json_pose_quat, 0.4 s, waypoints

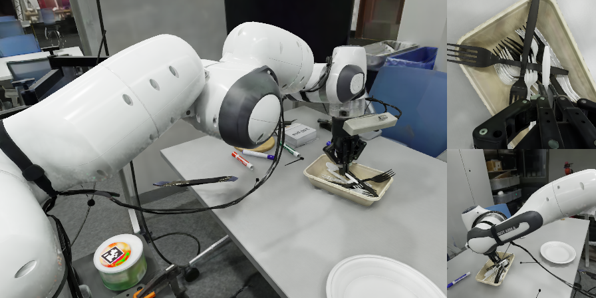R 769 129 63, -4 -15 -99, -97 24 1, 8. Camera 100 -328 572, 44 75 -49, 85 -53 -6
{"arm": {"position": [0.769, 0.129, 0.063], "rotation": [0.065, 0.614, -0.785, 0.047], "gripper": 0.008}}

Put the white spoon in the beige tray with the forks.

{"arm": {"position": [0.769, 0.128, 0.060], "rotation": [0.068, 0.608, -0.789, 0.052], "gripper": 0.000}}
